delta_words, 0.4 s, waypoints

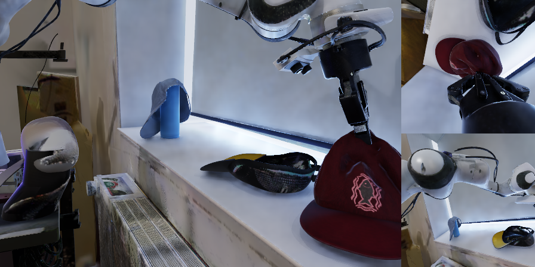R 282 111 547, 25 96 -16, 53 0 85, 6. Camera 250, 0 19 98, 100 -1 0

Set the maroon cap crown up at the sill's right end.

R right 12 down 17 away 1 tipnear 1 tipright 1 close 6
